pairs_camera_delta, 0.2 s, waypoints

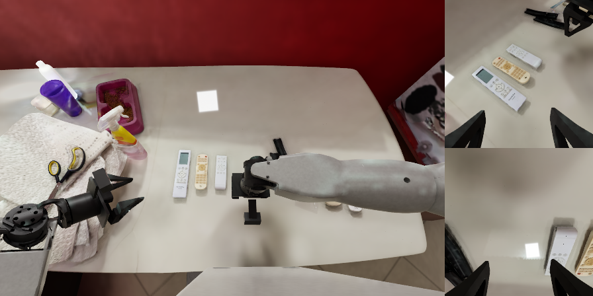R 78 132 687, 0 35 94, -100 -1 1, 56. L -228 109 565, 67 -17 73, 58 74 -35, 61. Base. Head 0 64. Camera 811, 0 -43 -90

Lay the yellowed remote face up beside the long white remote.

R: position x=+4 y=+2 z=-3 rotation rx=-0.8 ry=+0.3 rz=+0.2 grip=+1 | L: position x=+1 y=-1 z=+0 rotation rx=+0.2 ry=+0.2 rz=-0.4 grip=+1 | base forward=+0 left=+0 turn_left=+0.0 | head pan=+0.0 tilt=+0.1
